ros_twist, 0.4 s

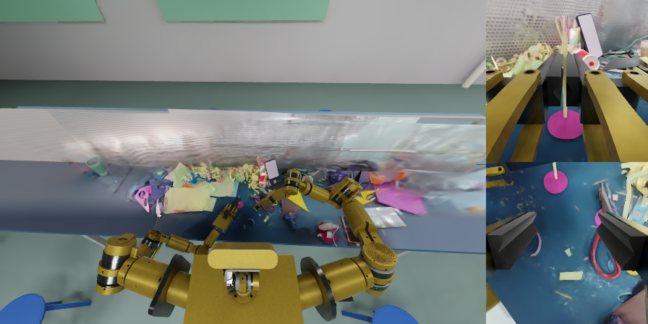R 437 -73 140, 30 35 -88, 77 -64 1, 62. L 490 48 85, 87 -49 -3, -49 -87 0, 3. Camera -126 -10 1211, 64 2 -77, 1 -100 -2

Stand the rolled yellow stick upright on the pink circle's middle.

right_twist: {linear: {x: 0.000, y: 0.000, z: 0.000}, angular: {x: 0.00, y: 0.00, z: 0.00}}
right_gripper: {position: 0.063}
left_twist: {linear: {x: 0.000, y: -0.001, z: -0.010}, angular: {x: 0.00, y: 0.00, z: 0.00}}
left_gripper: {position: 0.000}
